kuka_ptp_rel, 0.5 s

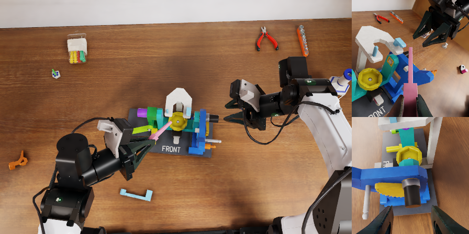R joints -1 94 71 -57 -50 -74, 322 -126 180, 12 77 -63, 98 -20 -6, 37. L joints -10 45 30 -10 48 -5, 233 85 236, 47 -83 -29, -73 -55 41, 11. Camera 33 35 906, 36 -2 -93, -4 -100 1

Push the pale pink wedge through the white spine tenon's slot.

R: PTP_REL {A1 0.86, A2 1.07, A3 -1.63, A4 3.02, A5 0.81, A6 -3.21}
R: GRIP(37.2)
L: GRIP(0.0)
